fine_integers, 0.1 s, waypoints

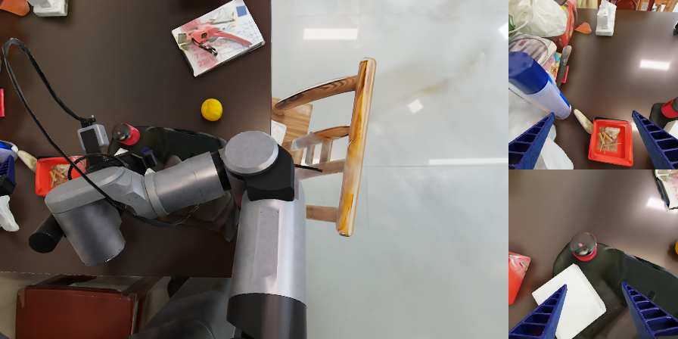R 382 -31 101, 55 1 -84, -1 -100 -2, 74. L 436 218 199, 80 -13 -59, -17 -99 -1, 103. Camera 187 -287 816, 9 0 -100, -33 -95 -3
38154,-3117,10142,-29974,162,-8954,7442,43631,21836,19856,27341,-2456,13890,10340

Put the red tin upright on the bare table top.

37723,-1635,10183,-29805,-565,-9346,7564,43631,21836,19856,27341,-2456,13890,10340
